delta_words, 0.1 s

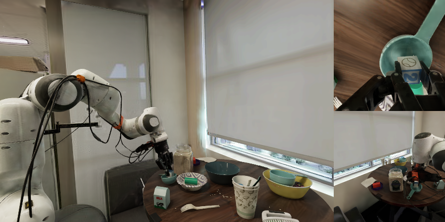R -2 359 820, 25 96 -12, 50 -2 87, 30. Camera 416, 0 5 100, 100 4 0

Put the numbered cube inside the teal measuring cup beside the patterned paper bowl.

R left 5 down 14 near 2 tipaway 0 close 30
